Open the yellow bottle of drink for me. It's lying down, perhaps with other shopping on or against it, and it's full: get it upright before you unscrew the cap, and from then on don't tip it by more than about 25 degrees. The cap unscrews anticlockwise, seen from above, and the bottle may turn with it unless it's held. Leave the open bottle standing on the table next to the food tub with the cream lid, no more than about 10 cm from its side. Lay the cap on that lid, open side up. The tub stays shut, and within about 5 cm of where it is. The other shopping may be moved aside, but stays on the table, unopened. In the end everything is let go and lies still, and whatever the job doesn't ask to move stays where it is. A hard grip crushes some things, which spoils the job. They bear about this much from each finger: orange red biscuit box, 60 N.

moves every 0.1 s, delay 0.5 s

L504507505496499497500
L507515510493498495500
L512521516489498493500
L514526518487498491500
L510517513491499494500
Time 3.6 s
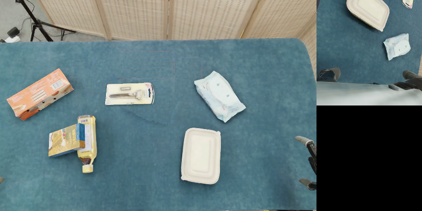C568 R595658275461584538478452585106e612587200 L393656274516583553508446583101e376593199

L509518513491498493500
L512523517488497491500
L511517512491499494500
L510517512491499494500
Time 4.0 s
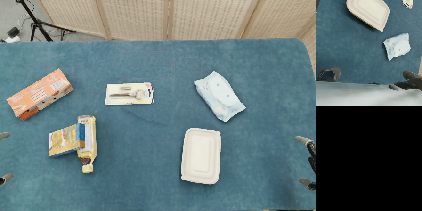C568 R595658275461584538478452585106e612587200 L396663279522588543501456590101e376593203

L511524516488497492500
L510517513491498494500
L511518512492498494500
L512524515490498493500
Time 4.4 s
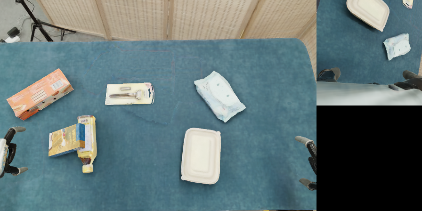C568 R595658275461584538478452585106e612587200 L400671285530590531495469595101e377592211

L514523515491499493500
L512519511494499495500
L510517508496499497500
L509514506497500498500
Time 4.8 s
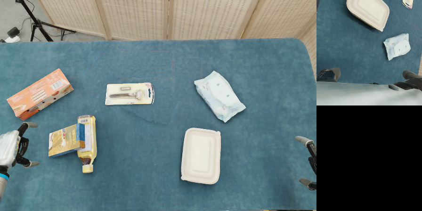C568 R595658275461584538478452585106e612587200 L404679290537591520490483598101e379591218

L507511505497500498500
L505509504
L505507504
L505507503499499499500
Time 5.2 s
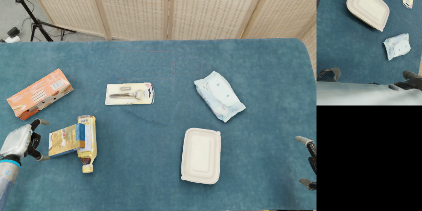C568 R595658275461584538478452585106e612587200 L408687295544589511487494599101e381593224

L504506503
L504506503498500499500
L504506503
L503503502
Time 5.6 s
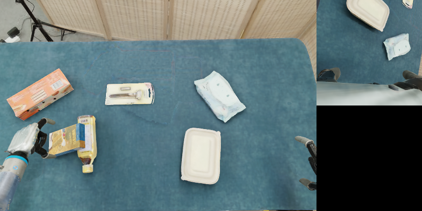C568 R595658275461584538478452585106e612587200 L411692297546588508487497599101e383596227

hold
hold
hold
L502504500
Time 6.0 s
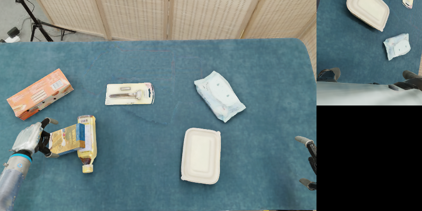C568 R595658275461584538478452585106e612587200 L412694298547588507486499599101e384598229

L504507500
L506510501
L505510501
L505509500
L503505500
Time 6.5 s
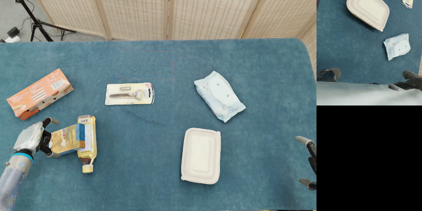C568 R595658275461584538478452585106e612587200 L413695299547588507486500599101e385599229

L503504500
L502506500
L503507500
L503507500
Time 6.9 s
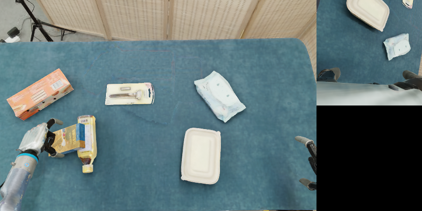C568 R595658275461584538478452585106e612587200 L415698299547588507486500599101e386602230

L502505501
L501502500500500500472
L501500500500500500472
L500500500500500500491
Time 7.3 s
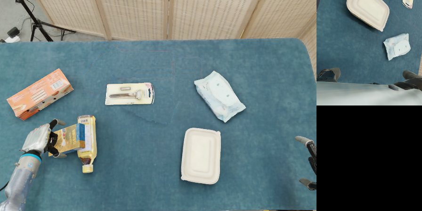C568 R595658275461584538478452585106e612587200 L416701299547588507486500599101e387604230

L501500500500500500493
L501500500500500500494
L500500500500500500494
L500500499500500500504
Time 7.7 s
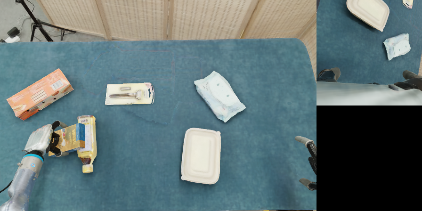C568 R595658275461584538478452585106e612587200 L417702299547588507486500599086e387606231

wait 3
L495495499500500502500
L489489499500500504500
L478492499499500510500
L472497498498500516500
L473502497498499517500
L474505498498499517500
L475508497498499516500
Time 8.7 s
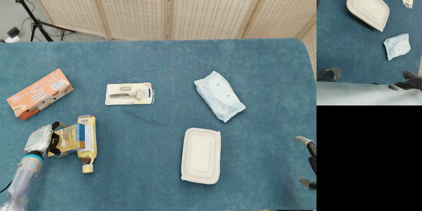C568 R595658275461584538478452585106e612587200 L416701298546589506486500599085e387605231

L477508498498499515500
L484506499499499510500
L491508500500500506500
L492510500500500505500
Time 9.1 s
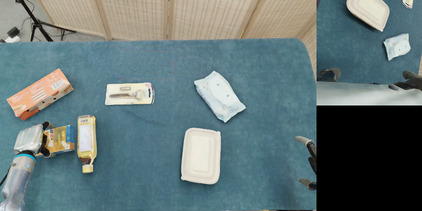C568 R595658275461584538478452585106e612587200 L406700297528596504487500599085e388602233

L495510500499500504500
L495508500499500504500
L496507500500500503500
L497505500
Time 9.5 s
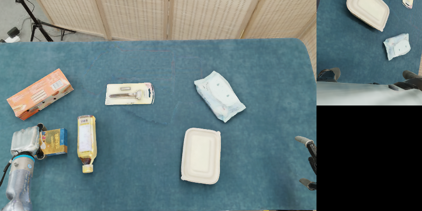C568 R595658275461584538478452585106e612587200 L397704296507600501486500599085e391605236

L498505500
L498506500
L499507500
L500504500500500500523
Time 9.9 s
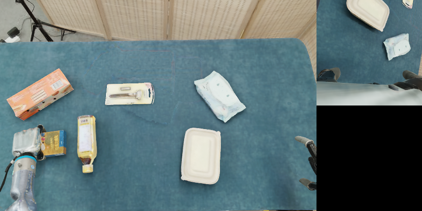C568 R595658275461584538478452585106e612587200 L395708296501600500486500599085e393609237

L500502500500499501523
L499500500500499501511
hold
hold
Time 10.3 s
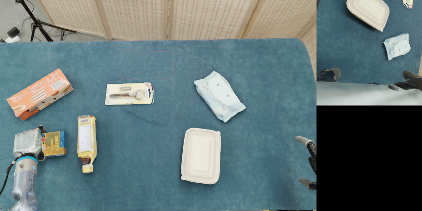C568 R595658275461584538478452585106e612587200 L395710296500600500486500599085e393611236

hold
hold
hold
hold
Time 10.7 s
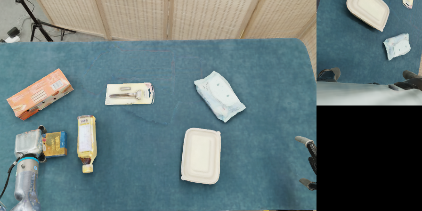C568 R595658275461584538478452585106e612587200 L395711296500600500486500599096e394612236

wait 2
L500486500501504501500
L500472500502508502500
L502468502504514505500
L506472500504517506500
L513482499504518506500
L514489500505518506500
L517495499504518505500
L516495500504518506500
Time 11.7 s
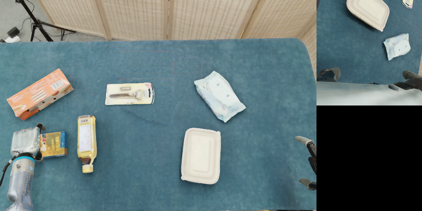C568 R595658275461584538478452585106e612587200 L395703296497600502494497600096e391607236

L516495500504519506500
L516496499505519506500
L516496500505518506500
L518496499504518506500
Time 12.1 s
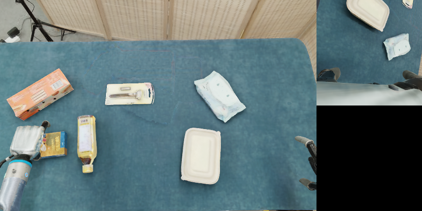C568 R595658275461584538478452585106e612587200 L401696296491599510521492598096e389602235

L519496499504519506496
L518495500504519506500
L517495500504518506500
L518495500505518506500
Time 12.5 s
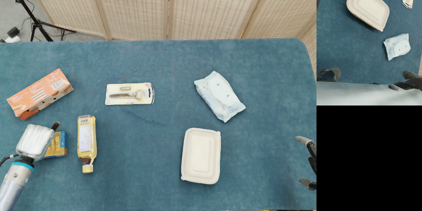C568 R595658275461584538478452585106e612587200 L407694297486597520546488588096e389602235

L518496500505519506500
L519497500504519505500
L519496500504519506500
L519496499504519506500
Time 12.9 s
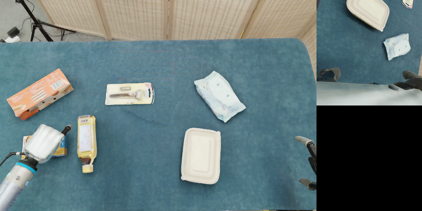C568 R595658275461584538478452585106e612587200 L414692297484594529566489574096e389602236

L519498499504519506500
L519501499504518506500
L516507499503514504500
L512510499501509502500
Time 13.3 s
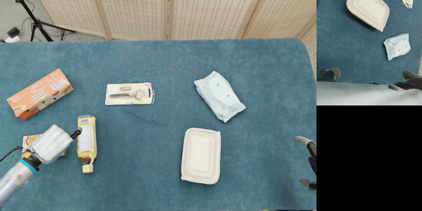C568 R595658275461584538478452585106e612587200 L422690298486590541586491551096e392602238

L508511498500506502500
L507508498501504502500
L506507498501503501500
L506508499500504501500
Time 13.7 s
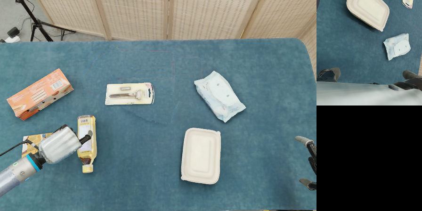C568 R595658275461584538478452585106e612587200 L429689298489586549596496527096e395602242

L505507499500504501500
L505507498500504501500
L504505498
L502503499
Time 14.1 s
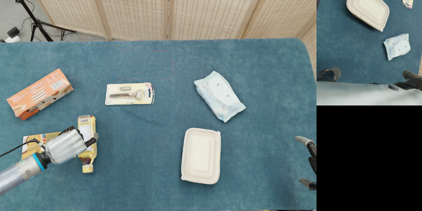C568 R595658275461584538478452585106e612587200 L432692298491585552598499519096e397606242

L501502499
L501502499
L500502499
L500501499
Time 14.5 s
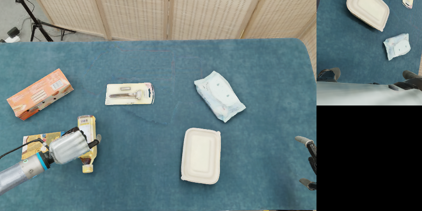C568 R595658275461584538478452585106e612587200 L434694298493585553599500515096e398608243

hold
hold
hold
hold
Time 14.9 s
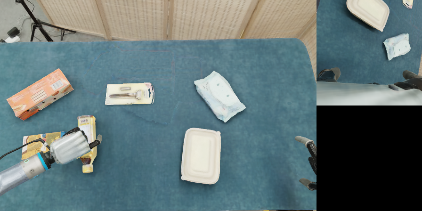C568 R595658275461584538478452585106e612587200 L434695298493585553599500514096e398609243

L500505500
L500510501
L500514501500500500494
L500513501500500500494
L500511501
L500507501
L500506500
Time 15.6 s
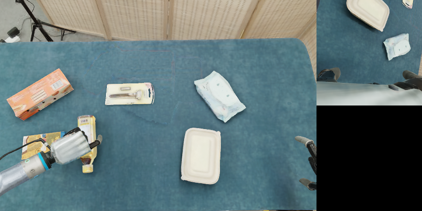C568 R595658275461584538478452585106e612587200 L434696298493585553599500514096e399610242

L500506500
L500507500
L501508501
L501508501
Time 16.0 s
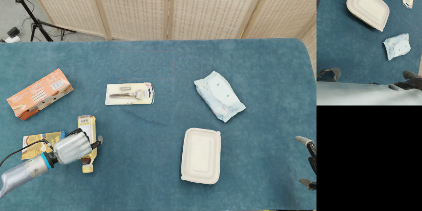C568 R595658275461584538478452585106e612587200 L434701299493585552599500514091e400616240

L501505500
L500502499500500500460
L500500499500500500460
L500500500500500500460
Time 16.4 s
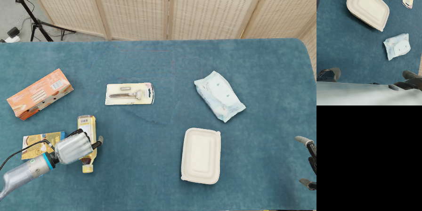C568 R595658275461584538478452585106e612587200 L434703299493585552599500514091e401619239

L500500500500500500460
L500500500500500500460
L500500500500500500460
hold
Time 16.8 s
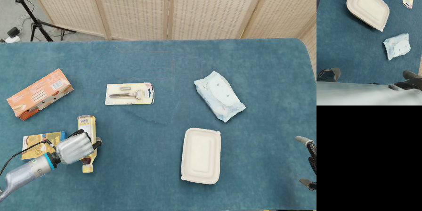C568 R595658275461584538478452585106e612587200 L434705299493585552599500514060e402622238

hold
hold
hold
R500500500500500500495 L501491500498497497490
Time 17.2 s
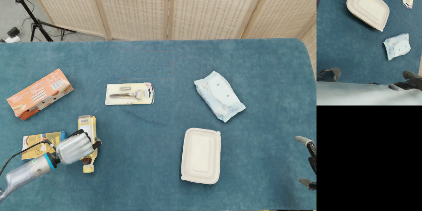C568 R595658275461584538478452585106e612587200 L434705299492585552599500514056e402621238

R500500500500500500495 L503483500495495494490
L507477504493492490490
L511474507492489488490
L516477506491488487490
L519478506491488487490
L524479506491489487490
L527480506491489487490
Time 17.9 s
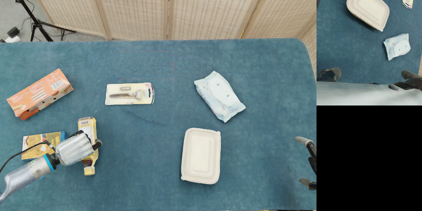C568 R595658275461584538478452585104e612587200 L435702298495589546598496519056e401617240

L529482505491489487490
L529484505491489487490
R492500503498500504500 L529486505491489487490
R483501506497501509500 L529486505491488488490
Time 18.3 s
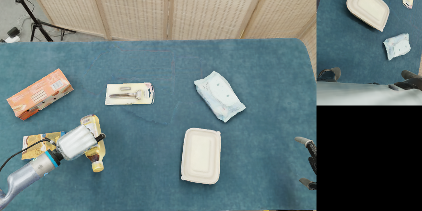C568 R595658275461584538478452585104e612587200 L443695298505595532592483536056e399608244

R474501509496501513495 L530487505491488488490
R469502511494501516495 L530487505490489486490
R466502512494501518495 L530489504490489486490
R467502512494501517500 L531490503490489487490
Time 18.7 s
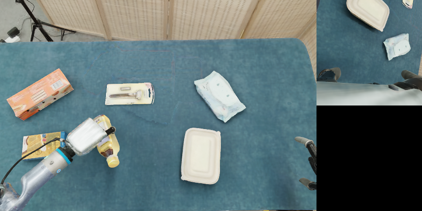C568 R595658275461584538478452585104e612587200 L453690298517596521582475551056e400604246

R466502512494501517500 L532491502490489487490
R465502512494501518500 L531492503491489487490
R465502511494501518493 L531493503491489487490
R466502511494501518493 L531493503490489486490
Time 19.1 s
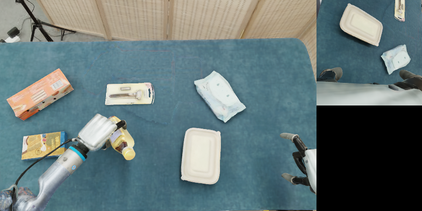C568 R583659278445577532489455588097e612586204 L466686300533594509566470569056e402604248

R466502512494501518495 L531495503490489486490
R465502512493501517500 L531497503490489487490
R464502511493501517495 L531499502490489487490
R465502511494501518500 L529500502491489487490
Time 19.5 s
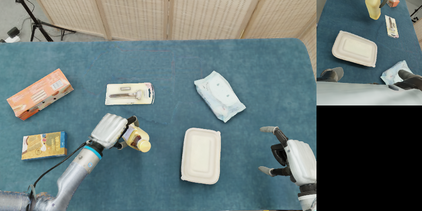C568 R571660282430565528500460592095e611588208 L477684300546589503551472581056e405607249

R465502511494501518500 L524502503490488487490
R465502512494501518500 L522503502490488487490
R465502512494501518494 L518504503490489487490
R465503511494501517494 L515505502490489487490
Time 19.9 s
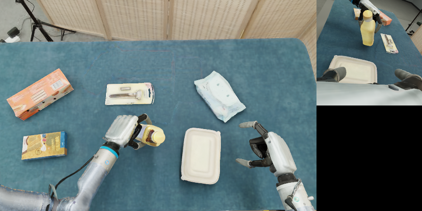C568 R555661287414546524511472595084e610593214 L491684300563578497530479593056e412613250

R465503511494501516495 L509505502493492490490
R466503510495501514500 L506506501496494493490
R472503509496501511500 L503505502497496495490
R477504507498501506500 L503502501499498497490
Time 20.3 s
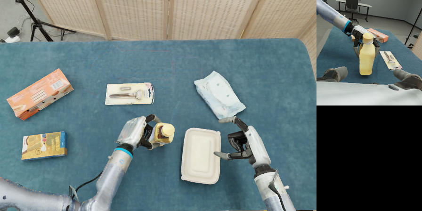C568 R541661292405524522519485597079e607600220 L500686301576565498511490599056e419621249

R481504505499500502500 L501500502
R483503504 L501499502
R487503504500500501500 L500499502
R490503503 L501499502e503496504
